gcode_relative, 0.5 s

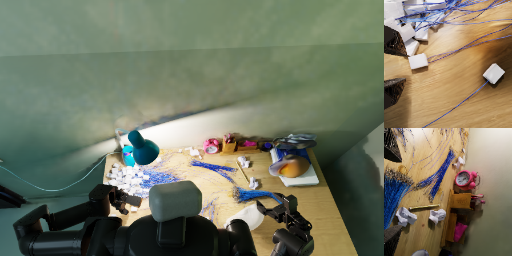R 271 -437 221, 74 34 -58, 40 -92 -2, 92. L 237 277 63, -2 -13 -99, -97 24 -1, 33. Camera -106 -42 1388, 56 -1 -83, 1 -100 3

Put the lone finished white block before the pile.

T2 G91 G1 X3.0 Y-7.8 Z-1.1 A1.4 B-0.4 C6.1 S33.8
